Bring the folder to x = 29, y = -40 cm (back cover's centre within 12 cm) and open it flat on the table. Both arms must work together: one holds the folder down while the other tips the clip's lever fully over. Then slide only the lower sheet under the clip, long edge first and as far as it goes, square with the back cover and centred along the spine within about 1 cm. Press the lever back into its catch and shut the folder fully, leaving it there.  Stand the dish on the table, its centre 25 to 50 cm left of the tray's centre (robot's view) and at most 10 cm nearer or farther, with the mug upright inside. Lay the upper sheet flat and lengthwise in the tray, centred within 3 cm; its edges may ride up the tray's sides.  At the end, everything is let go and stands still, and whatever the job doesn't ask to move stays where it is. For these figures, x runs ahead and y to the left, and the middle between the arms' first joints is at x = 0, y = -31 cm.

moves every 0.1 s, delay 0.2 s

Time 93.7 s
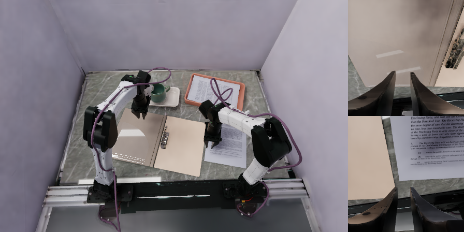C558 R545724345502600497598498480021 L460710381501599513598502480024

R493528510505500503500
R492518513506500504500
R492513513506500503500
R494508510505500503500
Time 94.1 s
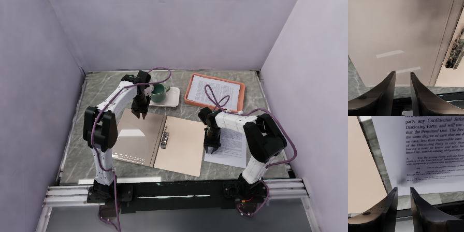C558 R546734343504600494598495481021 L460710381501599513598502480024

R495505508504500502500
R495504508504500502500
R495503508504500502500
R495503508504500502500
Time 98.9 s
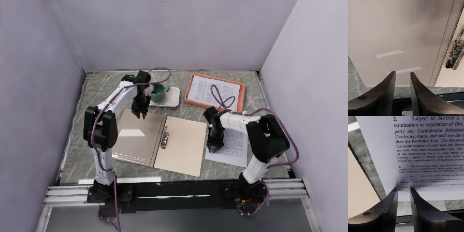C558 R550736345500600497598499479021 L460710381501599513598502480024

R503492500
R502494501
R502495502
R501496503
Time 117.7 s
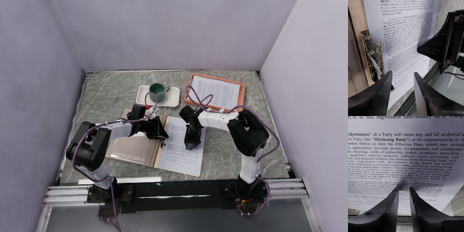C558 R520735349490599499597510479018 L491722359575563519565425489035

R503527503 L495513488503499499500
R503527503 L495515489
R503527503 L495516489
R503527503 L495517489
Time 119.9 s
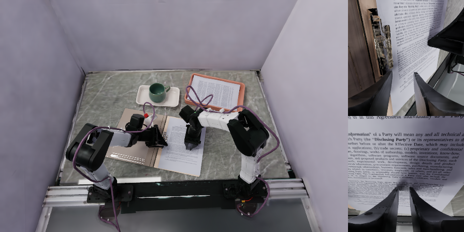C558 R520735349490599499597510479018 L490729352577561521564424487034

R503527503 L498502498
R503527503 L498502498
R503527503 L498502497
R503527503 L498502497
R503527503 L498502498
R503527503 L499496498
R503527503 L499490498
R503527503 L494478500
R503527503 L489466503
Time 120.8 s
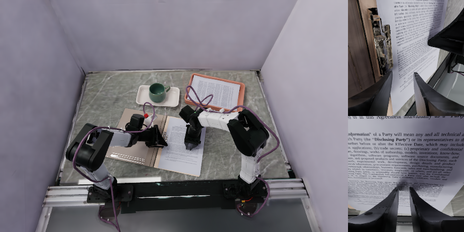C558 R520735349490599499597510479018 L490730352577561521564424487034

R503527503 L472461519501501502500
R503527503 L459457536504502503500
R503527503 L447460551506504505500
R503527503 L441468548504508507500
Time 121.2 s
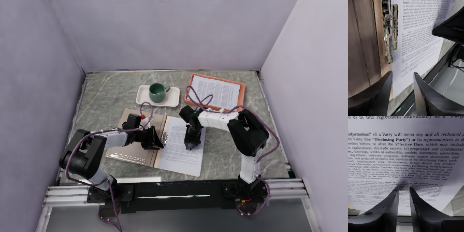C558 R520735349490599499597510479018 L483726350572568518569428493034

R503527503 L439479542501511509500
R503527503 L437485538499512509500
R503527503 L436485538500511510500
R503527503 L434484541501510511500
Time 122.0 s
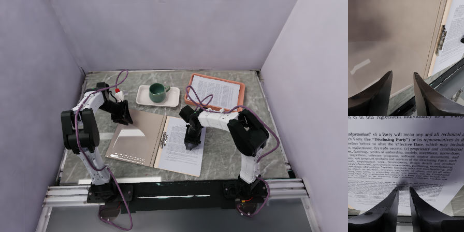C558 R520735349489599499597510479018 L442716379555583512584447488034

R503527503 L467514519501505506500
R503527503 L483519513502503503500
R503527503 L494511510504502501500
R503527503 L498503512506500499500
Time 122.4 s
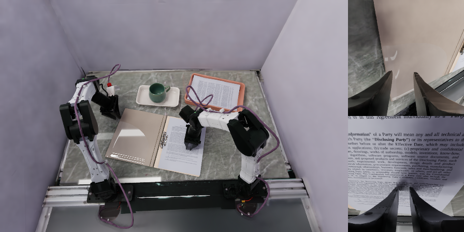C558 R520735349489599499597510479018 L426720386546588506588455484034

R503527503 L499500516507499499500
R503527503 L499499517507499499500
R503527503 L499498517507499499500
R503527503 L499498516507499498500
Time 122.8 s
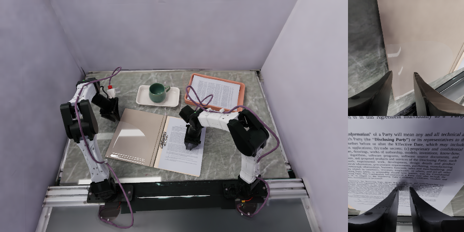C558 R520735349489599499597510479018 L426722385545589504588456483034

R503527503 L500498515506499498500
R503527503 L500497513505499498500
R503527503 L501497510504499498500
R503527503 L501496508503499498500
R503527503 L501495505
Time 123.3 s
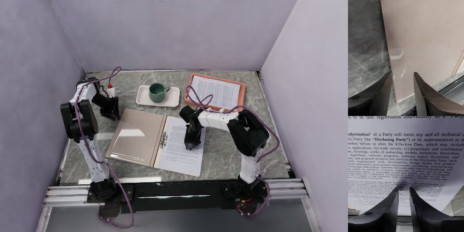C558 R520735349489599499597510479018 L425723387545589507588457482034

R503527503 L501496502
R503527503 L501498500
R503527503 L501500498
R503527503 L500500498
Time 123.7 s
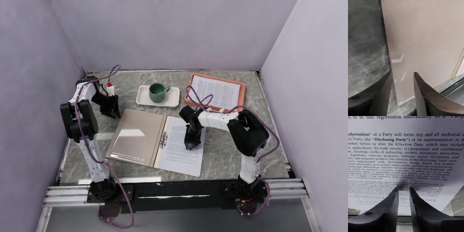C558 R520735349489599499597510479018 L425722389546588509588456481034

R503527503 L500500498
R503527503 L500500498
R503527503 L500500498
R503527503
R503527503 L499508497499499500516
R503527503 L499515497499499500516
R503527503 L499525495499498500511
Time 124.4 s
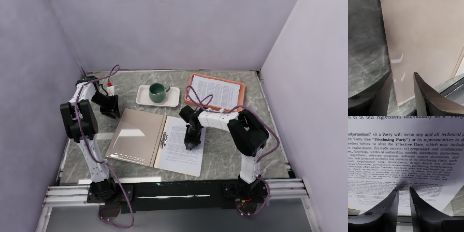C558 R520735349489599499597510479018 L425722389546588510588456481036

R503527503 L499532493
R503527503 L501532495
R503527503 L501527498
R503527503 L507519500
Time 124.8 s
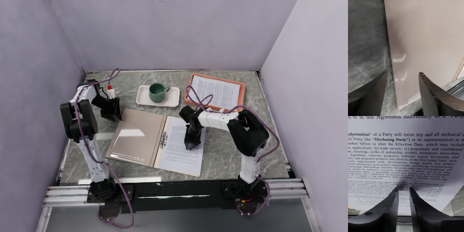C558 R520735349489599499597510479018 L425727387547588509588455483050

R503527503 L512512498
R503527503 L518508496
R503527503 L521504495
R503527503 L522502495
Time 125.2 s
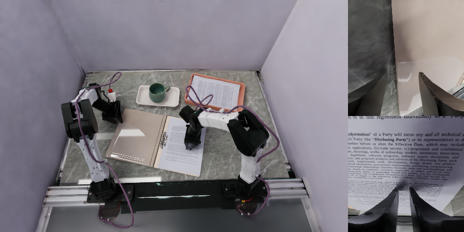C558 R520735349489599499597510479018 L426732387546588510588455484050

R503527503 L521502494
R503527503 L516502494
R503527503 L511502495
R503527503 L509502495
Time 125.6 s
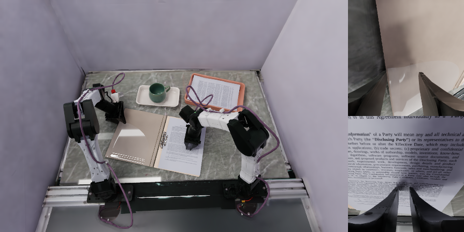C558 R520735349489599499597510479018 L430733387546588510588455485050

R503527503 L509502495
R503527503 L509502495
R503527503 L509501495
R503527503 L509495495500502498500
R503527503 L509489495499502496500
R503527503 L510479495498502493500
R503527503 L510468496498502489500
R503527503 L514456495498502486500
R503527503 L518449494498502483500
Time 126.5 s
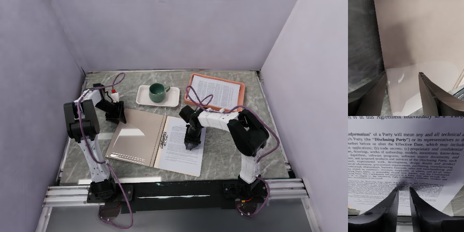C558 R520735349489599499597510479018 L430731387547588510588455485050

R503521503 L523446492499501484500
R503514503 L528441490500501484500
R503505503 L530444489501500486500
R503496503 L530445488503499487500
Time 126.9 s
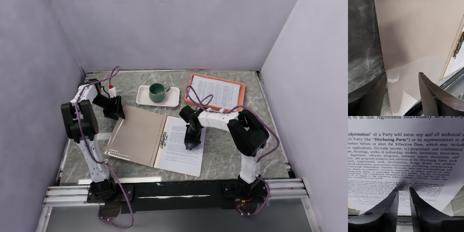C558 R520735349489599499597510479018 L431721387555583509583446487050

R503483503 L525456489502500490500
R503472503 L521468491501501493500
R503461503 L516480492500501495500
R502453504503500500500 L512486493500501497500
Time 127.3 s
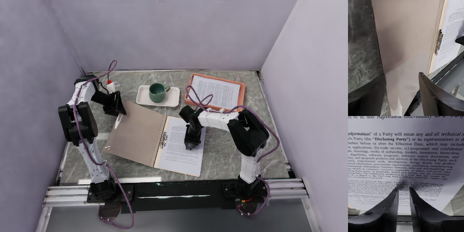C558 R520735349490599499597510479018 L435711386562578512578440486050

R503461503503500500500 L510486495
R505474501 L510487495
R507487498 L509488495
R507492499 L506489496
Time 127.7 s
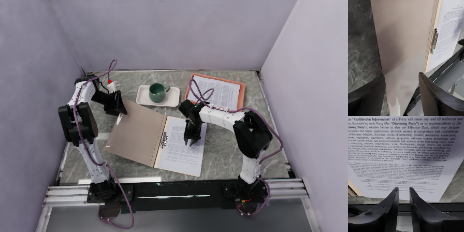C558 R519725350489599500597511479018 L437709386563576512577438487050

R505492501 L503494497
R504493502503500500500
R502493503503500501500 L498504499
R502496502 L498504500
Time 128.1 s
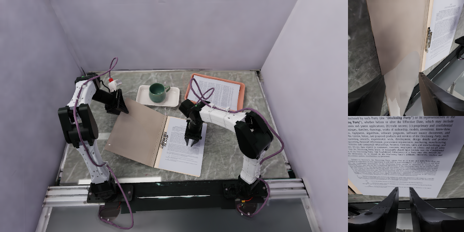C558 R520724349491600499597509479018 L439705385565575512576437485050

R501500501 L498504500
R501503500 L498504500
R501504500 L498504500
R501504500 L498504500
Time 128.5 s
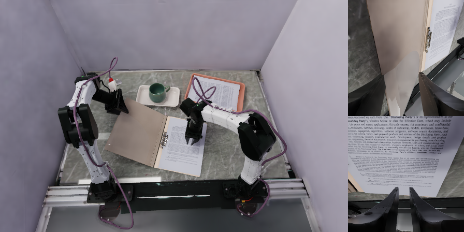C558 R520721350490599501597511479018 L439705385565575512576437485050

R501503500 L498504500
R500503499 L499504500
R500503499 L499504499
R500503499 L499504500
R500503499 L499503500
R500503499 L499502501
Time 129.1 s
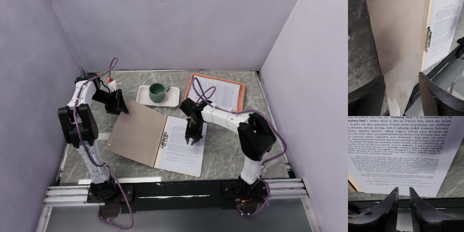C558 R520721350490599501597510480018 L440705385565575512576437485050

R500503499 L499502501
R500503500 L499502501
L499502501
L499502501
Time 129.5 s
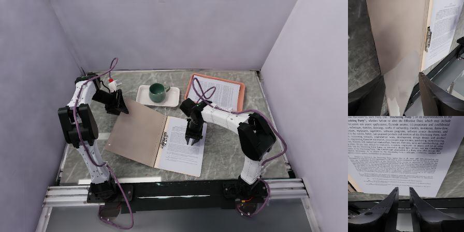C558 R521722350490599501597510480018 L440706384565575512576436486050

L499502501
L499502501
L499502501
L499502501
hold
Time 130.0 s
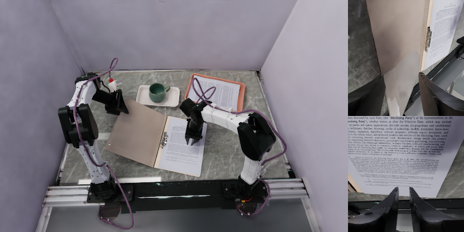C558 R520722350490599501597510480018 L439706384565575512576437486050

hold
hold
hold
R495484492502500509482 L508488499502499499500
R490469484504500518482 L515477497503497498500
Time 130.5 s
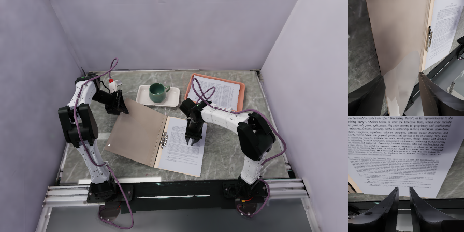C558 R521722350490599501597510480018 L439706384565575511576437486050

R483444473507500532489 L527462493505495496500
R474420469512501544500 L538447490507494494500
R467409468513501551500 L548437488508495493500
R463409467512501553500 L553434489508495492500
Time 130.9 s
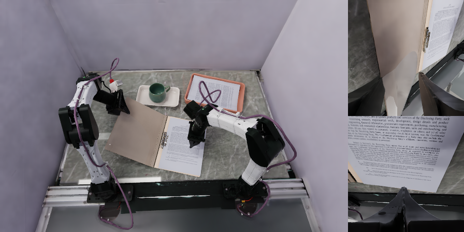C558 R521720345482598501596518480000 L441705384565575512576436489050

R453427477508500544500 L557443489505495491500
R443442485504499536500 L558451488503495491500
R441461496502498524500 L558458488502496491500
R447474503500499516500 L557462488502497491500
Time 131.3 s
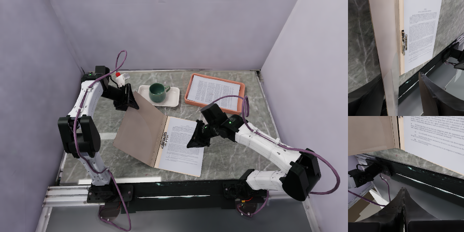C558 R513694335438577516575564484000 L457689380566573519575435487050

R464479507501501511500 L555467489502497493500
R475475508503501509500 L552472490502497494500
R483471507505501509500 L548478491503496495500
R486472506505500509500 L544481493504496497500
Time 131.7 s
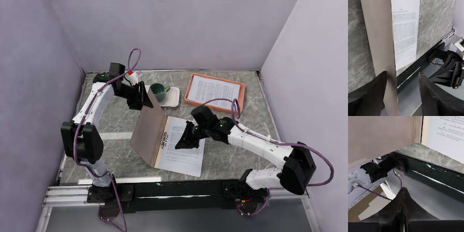C558 R502693333431572512569570483000 L475681376570569517572431488050

R488475505505500508500 L541484495505495498500
R488476504505500507500 L540484497506495498500
R490478503505500506500 L534485499506495498500
R493484502504500505500 L528485500506495497500
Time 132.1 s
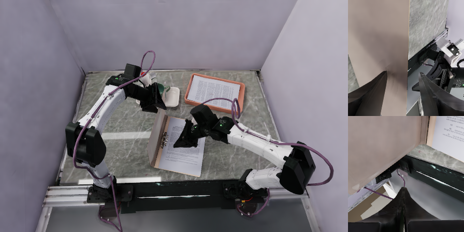C558 R500691334429569514567572483000 L489680372571569515571430489050

R498492502502500503500 L516485503507496497500
R501497501 L508486505507496497500
R512505501 L503487505506497498500
R523512502 L501488504506498498500
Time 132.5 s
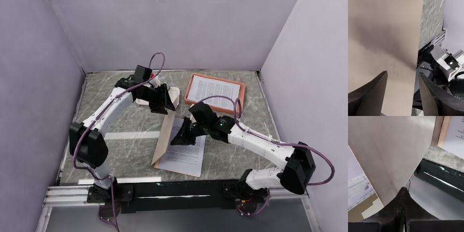C558 R498686335426565516564576485000 L497679371570569516571430490050

R538523503 L501487503506498498500
R550537503 L501487503506499498500
R554546501498497497500 L501487502506499498500
R553549499498495498500 L501489501505500498500
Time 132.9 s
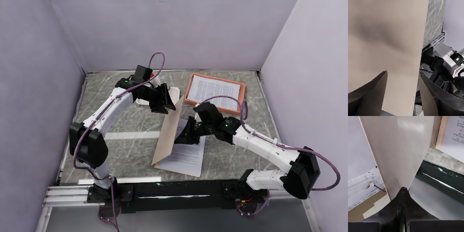C558 R504687337425563519562577485000 L498679372570569518571430491050

R549550498499494499500 L492488502503500499500
R546552496499493500500 L483488504
R540553494499492501500 L470485507500500501500
R535553493500492502500 L459479508501500503500
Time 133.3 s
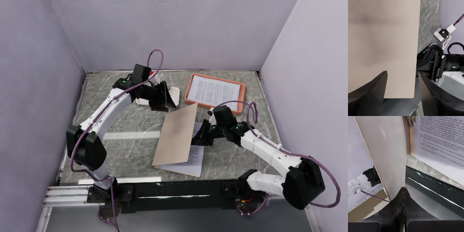C558 R520700340428566521563575481000 L498675372571567522570430488050

R528552491500492502500 L450482504505500511500
R524551490500492502500 L446490495507501519500
R518546489500492503500 L442502487510500530500
R514542489500493503500 L437507486513498537500
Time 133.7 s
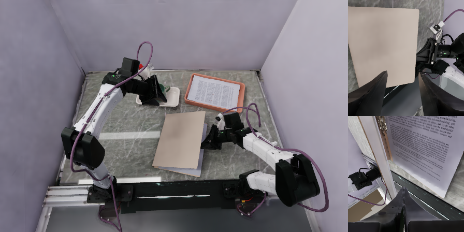C558 R532714342428567520564575481000 L487670376567569528574433488050

R511536488500494503500 L440508489513497536500
R509531487500495503500 L445509492512497533500
R514524486500496504500 L461512495506498524500
R518519484499496504500 L474515496500499517500
